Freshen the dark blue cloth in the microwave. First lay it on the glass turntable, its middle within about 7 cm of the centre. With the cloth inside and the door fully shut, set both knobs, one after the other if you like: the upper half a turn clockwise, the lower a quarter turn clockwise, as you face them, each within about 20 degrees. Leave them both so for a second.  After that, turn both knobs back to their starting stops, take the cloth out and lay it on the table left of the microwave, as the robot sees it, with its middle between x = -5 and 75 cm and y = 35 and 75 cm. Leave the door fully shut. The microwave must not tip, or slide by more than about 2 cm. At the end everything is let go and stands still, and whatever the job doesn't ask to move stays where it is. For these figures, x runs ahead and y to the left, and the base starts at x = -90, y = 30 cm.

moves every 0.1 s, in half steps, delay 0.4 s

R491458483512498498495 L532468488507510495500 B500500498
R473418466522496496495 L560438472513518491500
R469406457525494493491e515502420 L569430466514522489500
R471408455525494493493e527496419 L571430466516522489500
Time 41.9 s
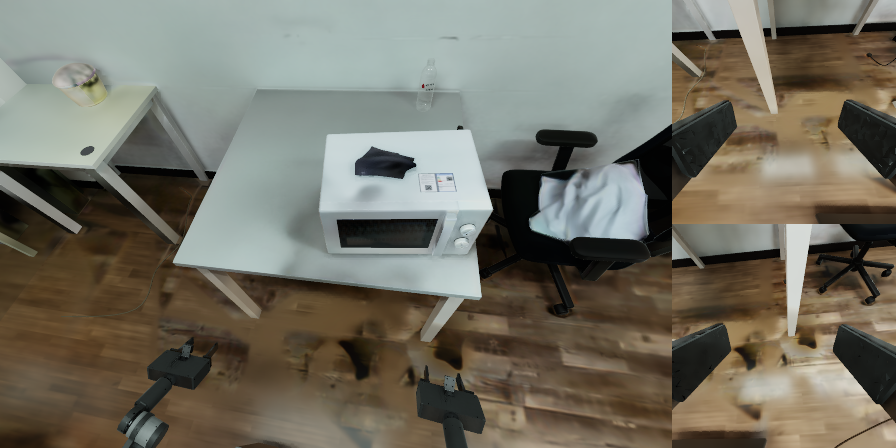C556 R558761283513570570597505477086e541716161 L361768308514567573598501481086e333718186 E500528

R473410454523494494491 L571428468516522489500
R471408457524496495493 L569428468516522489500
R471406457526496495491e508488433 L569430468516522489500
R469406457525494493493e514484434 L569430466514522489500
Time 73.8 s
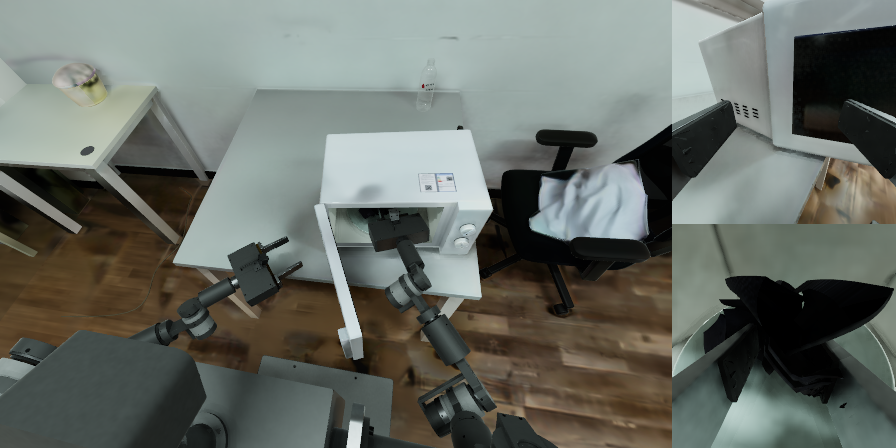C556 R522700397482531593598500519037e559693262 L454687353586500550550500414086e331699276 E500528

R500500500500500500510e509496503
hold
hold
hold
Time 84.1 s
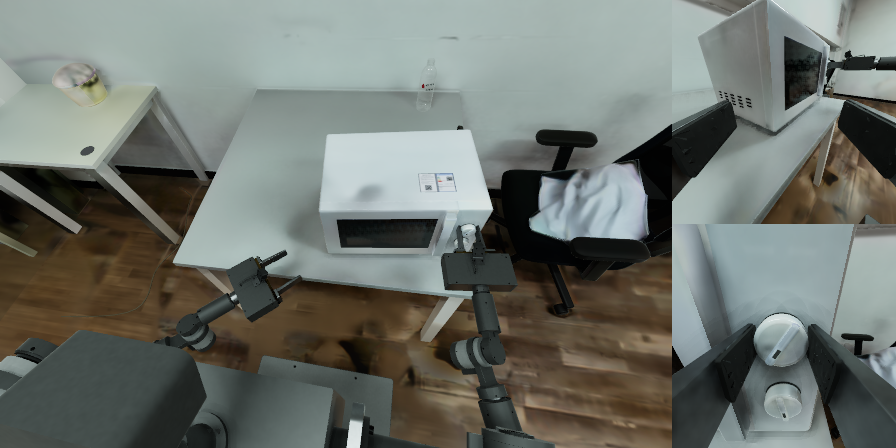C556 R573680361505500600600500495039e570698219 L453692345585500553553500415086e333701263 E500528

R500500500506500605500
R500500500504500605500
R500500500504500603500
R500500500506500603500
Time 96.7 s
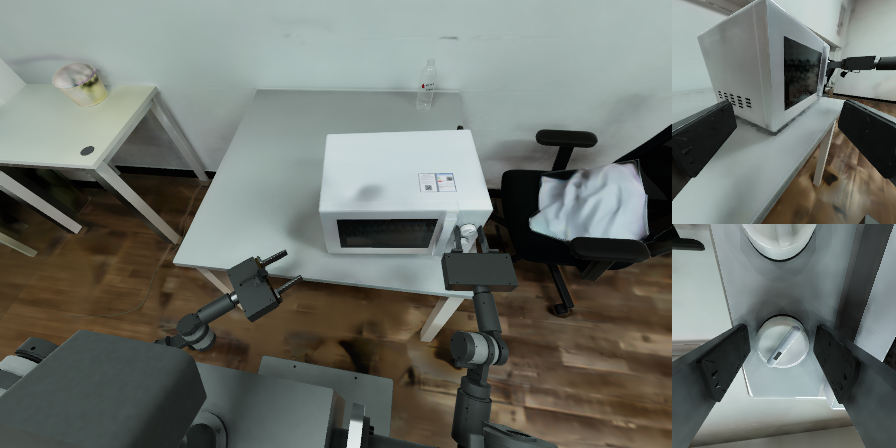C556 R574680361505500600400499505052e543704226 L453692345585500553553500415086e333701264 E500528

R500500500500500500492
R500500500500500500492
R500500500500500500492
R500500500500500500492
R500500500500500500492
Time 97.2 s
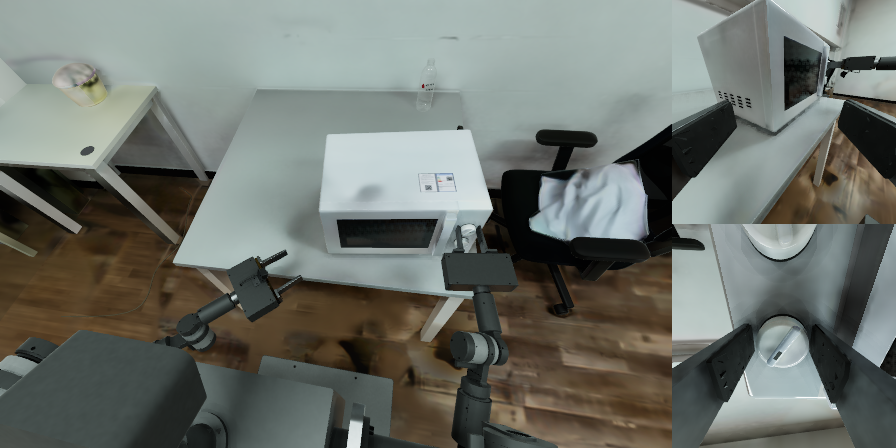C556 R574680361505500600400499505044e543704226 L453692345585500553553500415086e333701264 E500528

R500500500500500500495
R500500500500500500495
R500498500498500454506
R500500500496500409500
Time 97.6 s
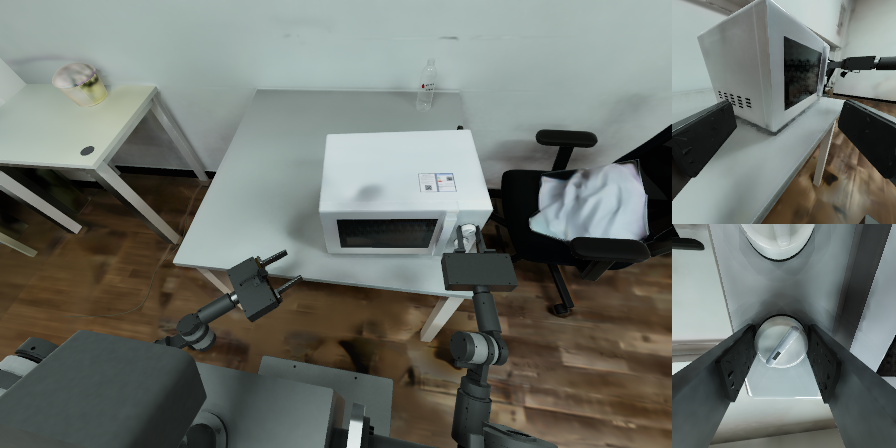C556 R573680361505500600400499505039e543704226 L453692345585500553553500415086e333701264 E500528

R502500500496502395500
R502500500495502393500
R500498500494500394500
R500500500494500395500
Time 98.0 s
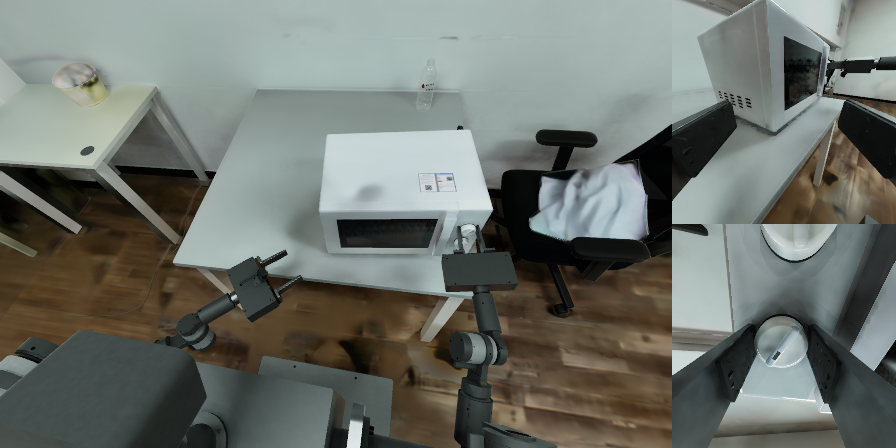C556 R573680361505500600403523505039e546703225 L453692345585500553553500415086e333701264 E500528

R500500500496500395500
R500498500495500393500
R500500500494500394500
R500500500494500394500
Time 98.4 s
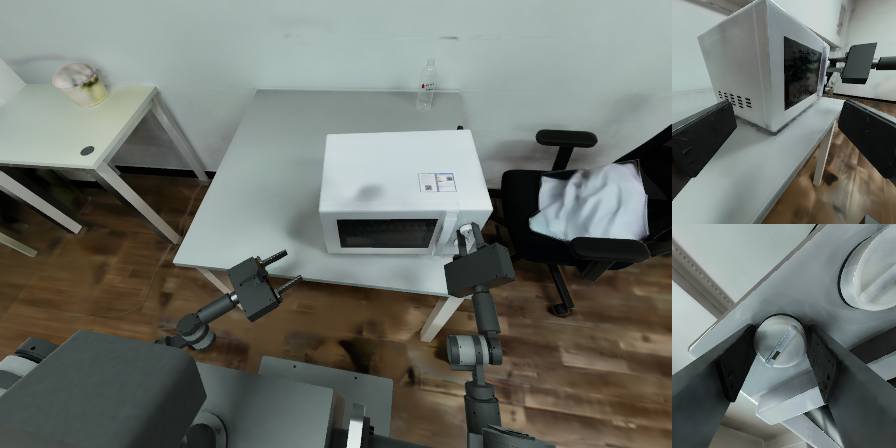C556 R573679361505500600448586503039e556702221 L453692345585500553553500415086e333701264 E500528

R502498500496500395500
R502498500496500395500e528490497
R500500500494500394500
R500500500494500395500
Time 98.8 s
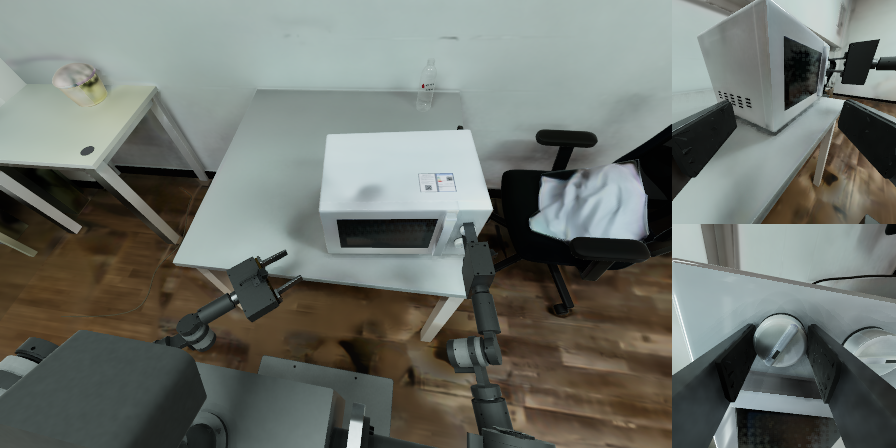C556 R573680361505500600525597499039e565700219 L453692345585500553553500415086e333701264 E500528

R500500500496500393500
R500498500496500395500
R500498500498500440500
R500500500499500484500
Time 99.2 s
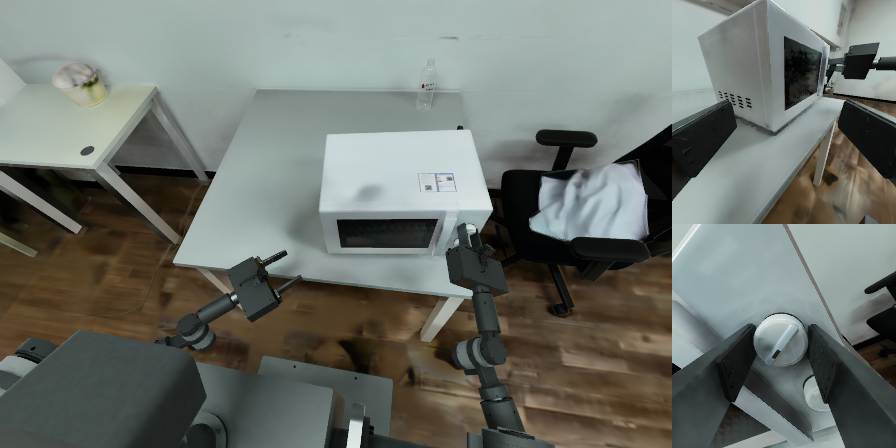C556 R573680361505500600587550496039e572697218 L453692345585500553553500415086e333701263 E500528

R500500500499500496514
R500498500500500498514
R500498500500500500505e490506500
Re490506500
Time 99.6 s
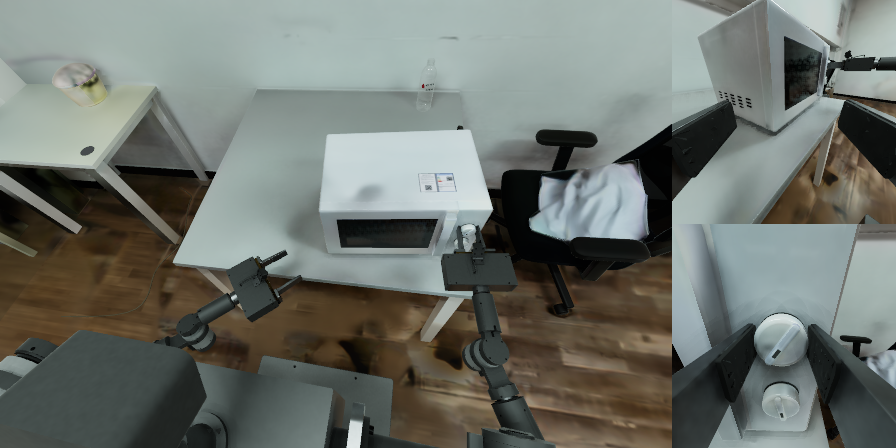C556 R573680361505500600600497495038e580694218 L453692345585500553553500415086e333701263 E500528

hold
hold
hold
hold
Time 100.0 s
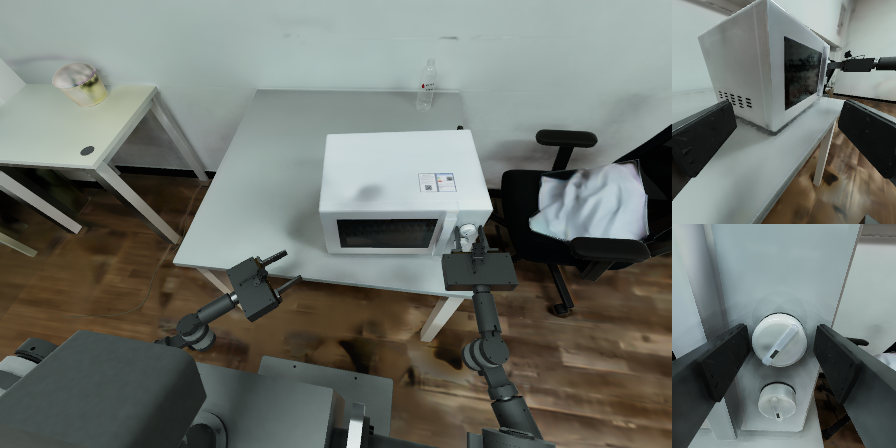C556 R573680361505500600600494495052e579694219 L453692345585500553553500415086e333701263 E500528

hold
hold
R499504480497500505500
R499508458493500507500
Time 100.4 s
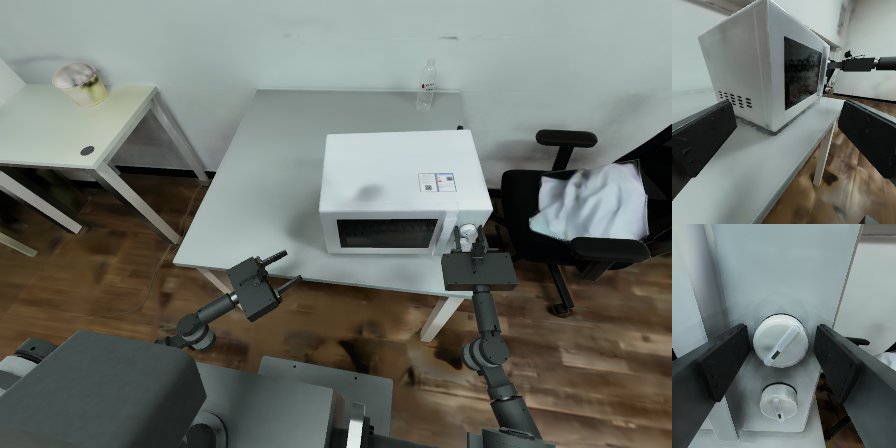C556 R573680361505500600600495495052e579694218 L453692345585500553553500415086e333701263 E500528

R488530453483500507500
R477546459477500508500
R465562476470500505500
R458574489466500502500
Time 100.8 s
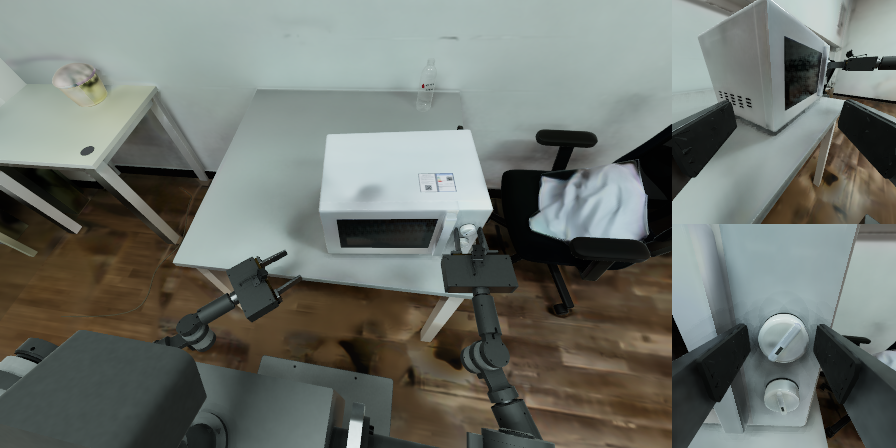C556 R573680359505501600600497495052e580693217 L453692345585500553553500415086e333701263 E500528

R457576495466500502495
R457576495466500502495
R467560508474500501500
R478542522484500501500e486514545
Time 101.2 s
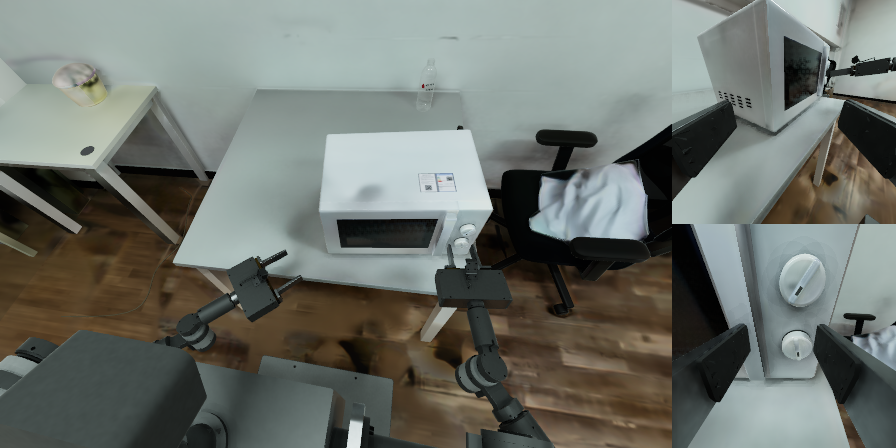C556 R567691351505520598600500495052e588687214 L453692345585500553553500415086e333701264 E500528

R489522530492500501500e484514535
R495510531
R502508532
R502508532
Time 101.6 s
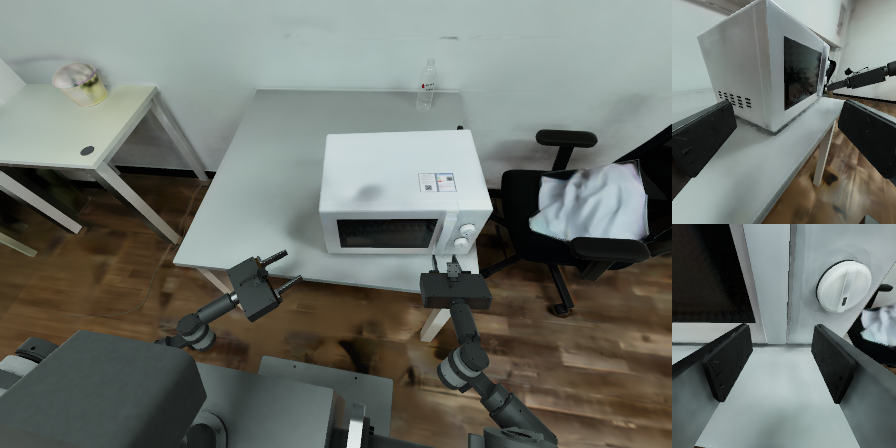C556 R560705352505540591600500495048e591686224 L453692345585500553553500415086e333701264 E500528

R501502518
R499498506
R498500500500500500494
R500500500500500500494
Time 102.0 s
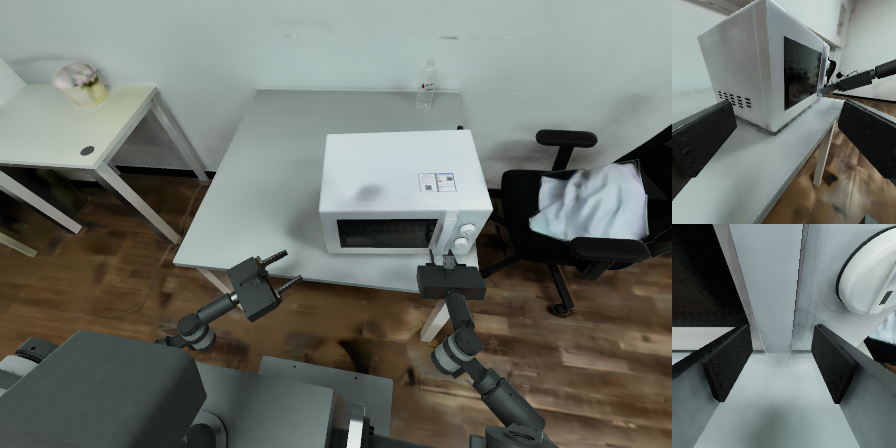C556 R559708359505542590600500494048e589688230 L453692345585500553553500415086e333701264 E500528

R500500500500500500488
R500500500500500500488
R500500500500500500488
R500500500500500500488
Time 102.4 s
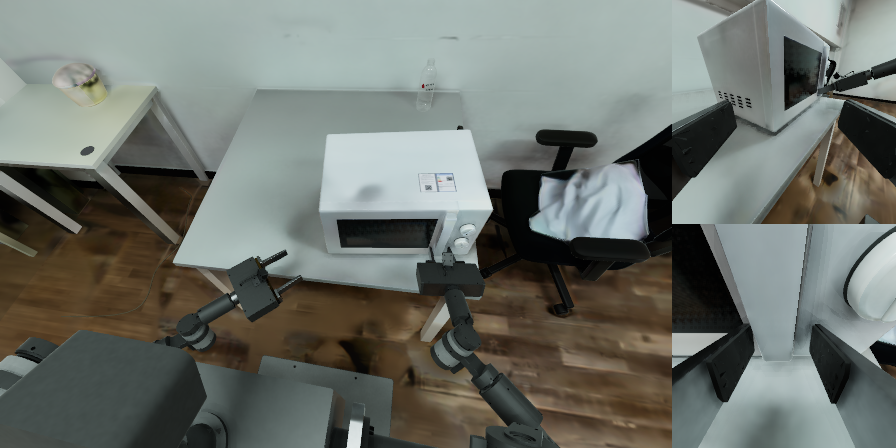C556 R559708360505542590600500494044e588689232 L453692345585500553553500415086e333701264 E500528

R500500500500500500488
R500500500500500500488
R500498500500500500494
R500498500500500500494
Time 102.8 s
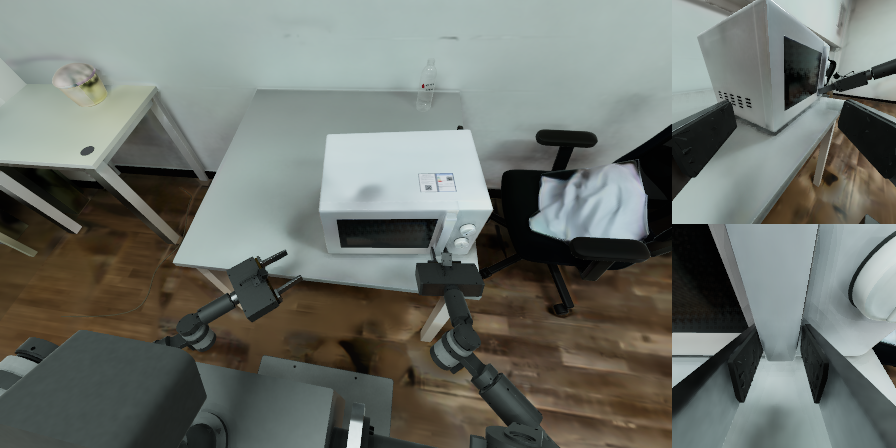C556 R559708360504542590600501495028e588689232 L453692345585500553553500415086e333701264 E500528

R500500500500500500494
R500500500500500500504
hold
hold
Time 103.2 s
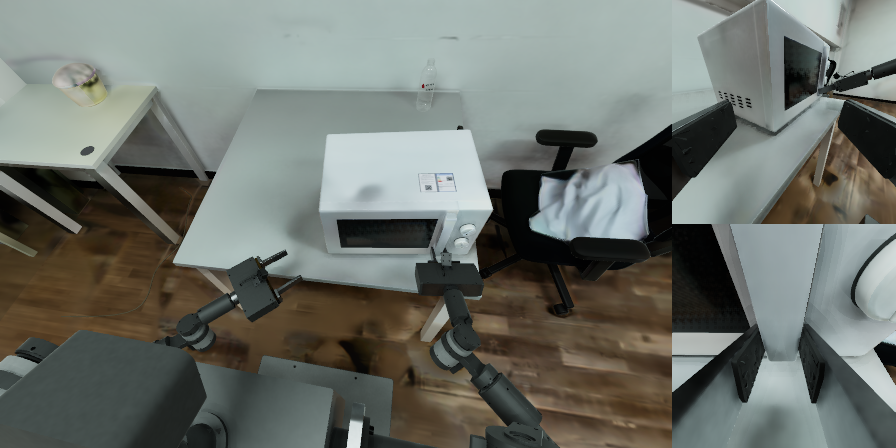C556 R558708360504542590600500495027e588689232 L453692345585500553553500415086e333701264 E500528

R498500490500504500500
R497500482500506500500
R494500463500512500500
R489500447500518500500
R482502430500524500500
R476502417500528500500
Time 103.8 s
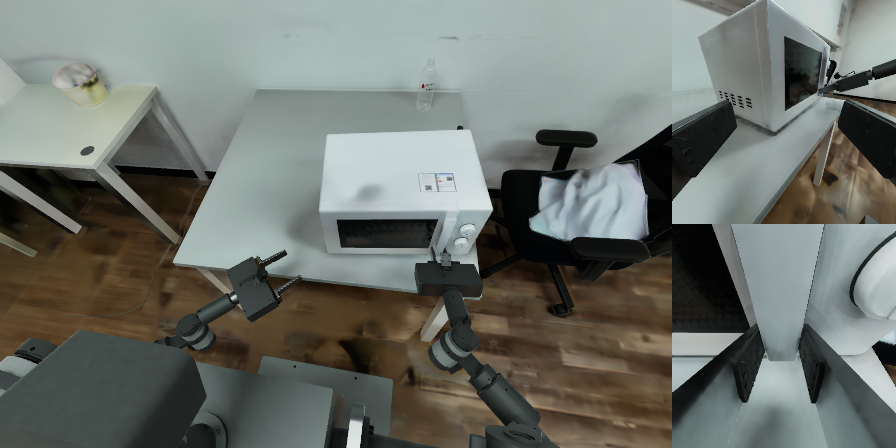C556 R558708359506542590600500494027e586690231 L452692345585500553553500415086e333701263 E500528

R467502412500532500500e398536451
R460502411500534500500e386532453
R460500422500530500500
R460500432500526500500
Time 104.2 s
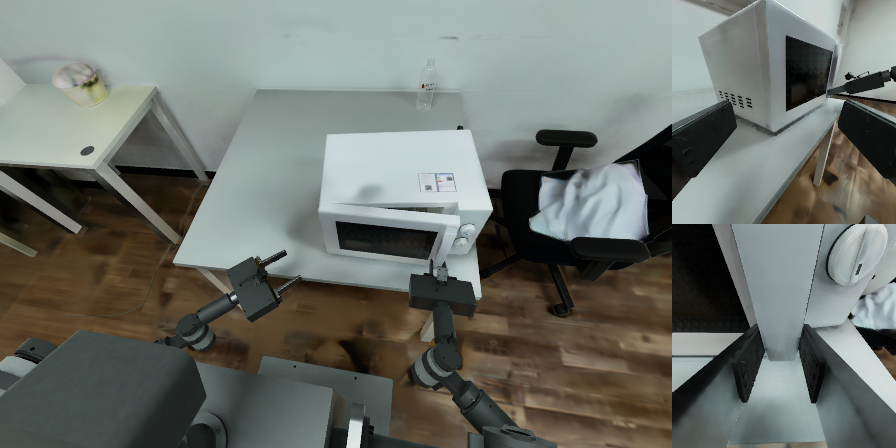C556 R556708347519542589598500479027e577695225 L452692345585500553553500415086e333701263 E500528

R469500453500518500500
R478500469498512500500
R489498486500506500520
R495500497500500500520e488498490
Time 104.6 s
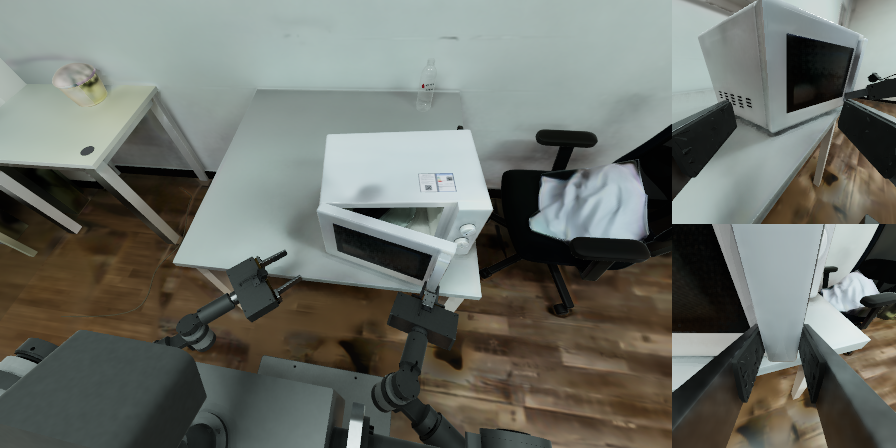C556 R548708330539542582590500457027e558700217 L453692345585500553553500415086e333701263 E500528

R500500500500500500508e492498491
hold
hold
hold
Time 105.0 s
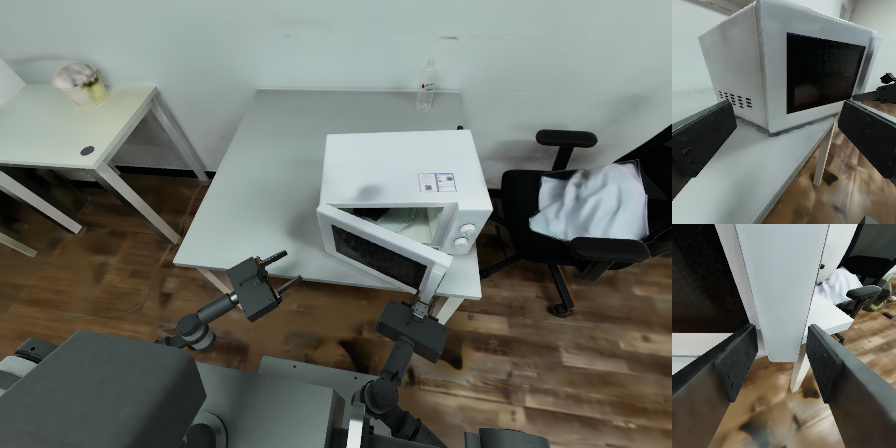C556 R544708324545542579587500450043e549701216 L453692345585500553553500415086e333701263 E500528

R488504480500486500500
R478508457500474500500
R503512449500458500500
R532512450502444500500
R554512458502438498500
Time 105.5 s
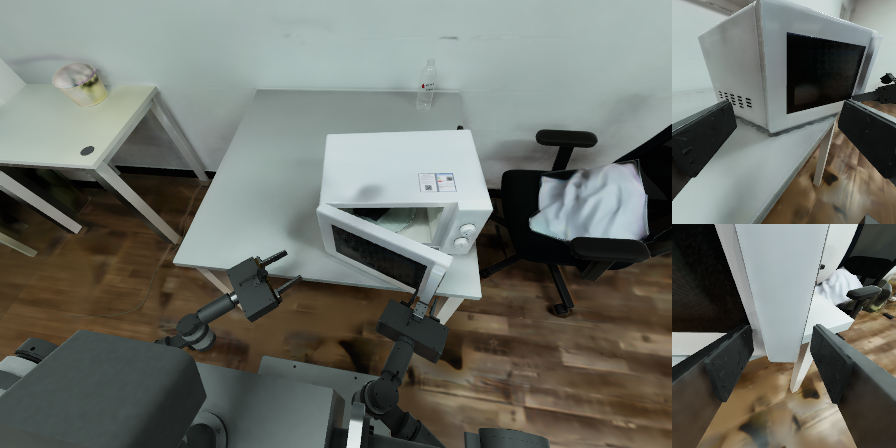C556 R544709324544542580588500452046e552699213 L453692345585500553553500415086e333701263 E500528

R561512467501436496500
R565508501499440496500e648324499
R565504533499444492500
R558496565499456492500
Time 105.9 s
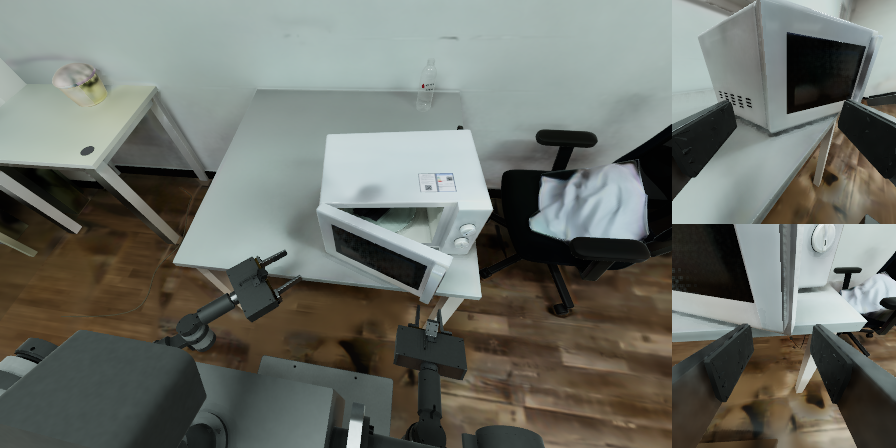C556 R546710315515540590599502483046e579684197 L453692345585500553553500415086e333701263 E500528

R550500578495466493500
R518494590498474498500e486586570
R484490594501478504500
R453494557500480500500
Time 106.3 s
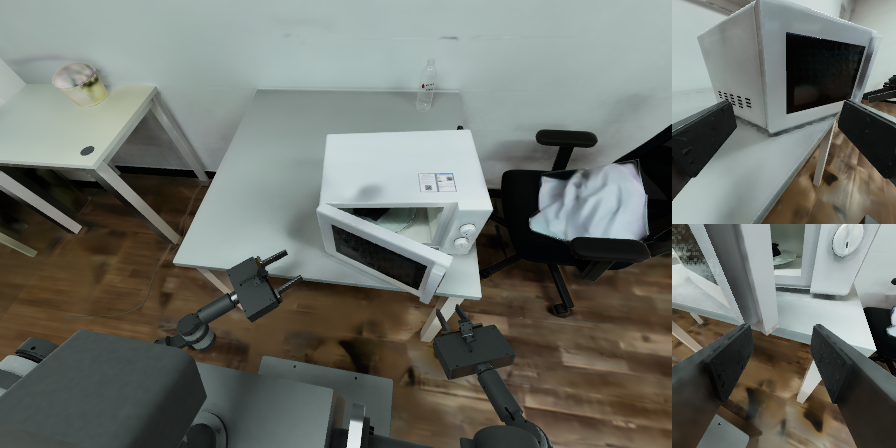C556 R559711317477540589597501524046e604658193 L453692345585500553553500415086e333701264 E500528

R430496518502482500500
R425502468502482500500
R432502437500486500500
R433504428498488500500e503474459
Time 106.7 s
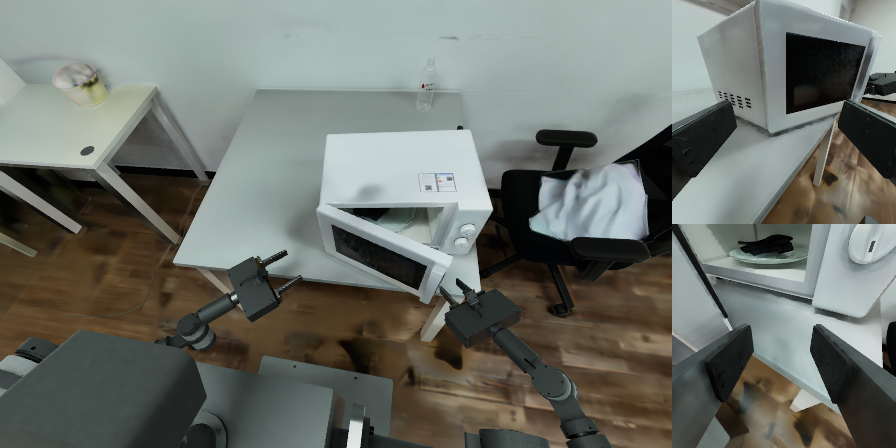C556 R560711334461542582591501542046e601672203 L453692345585500553553500415086e333701264 E500528

R431504431498488500500e502474465
R430504435498488500500
R427504440500488500500
R428504448500490500500
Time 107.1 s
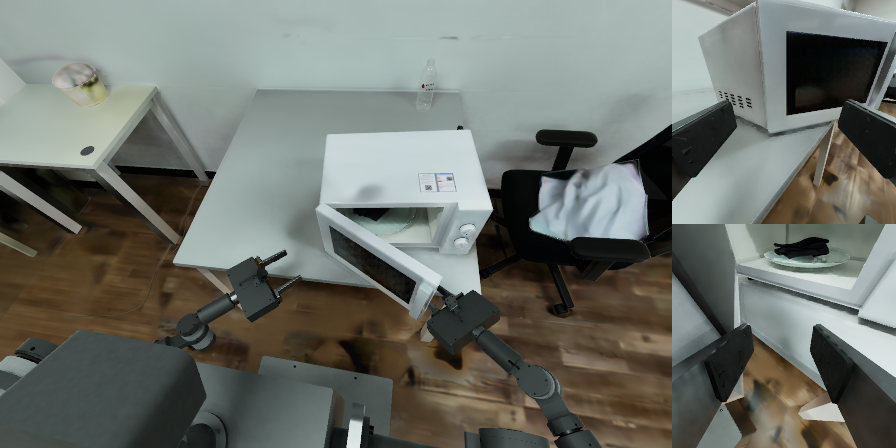C556 R547711329453542578585500552046e600673204 L453692345585500553553500415086e333701263 E500528

R429502451500490500500
R430502459500490498500
R431502463500490500500e484520499
R433500467504488497500
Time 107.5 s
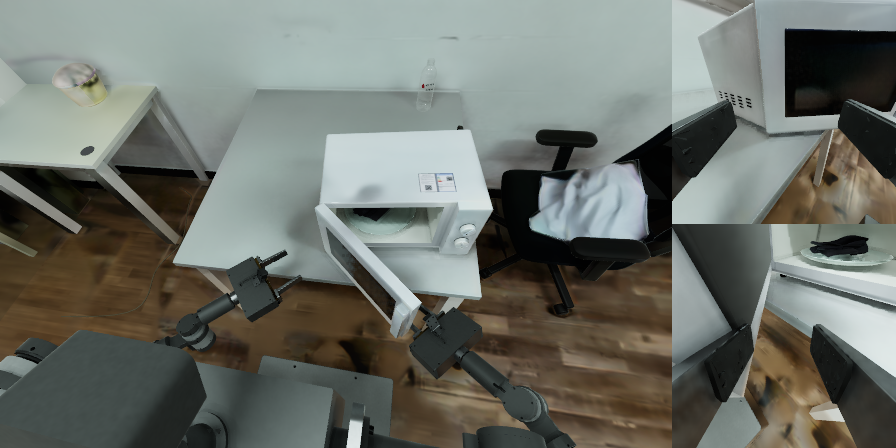C556 R532711316446542573580500560046e600669198 L453692345585500553553500415086e333701263 E500528

R431500467500490500500
R460500483
R491500495
hold
